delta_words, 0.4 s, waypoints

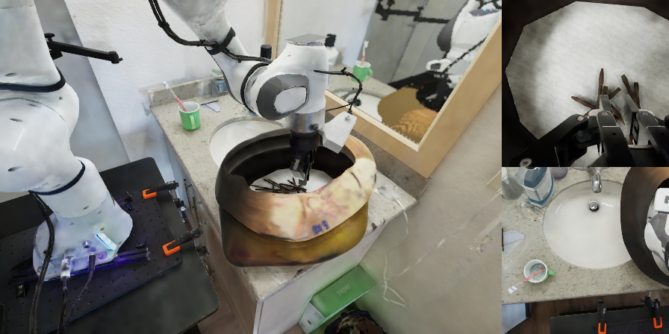R 163 492 474, 15 98 -10, -50 -1 -86, 17. Camera 565, 2 69 72, 100 -3 0

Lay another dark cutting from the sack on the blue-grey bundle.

R right 14 down 28 near 2 ccw 2 tipright 1 close 1
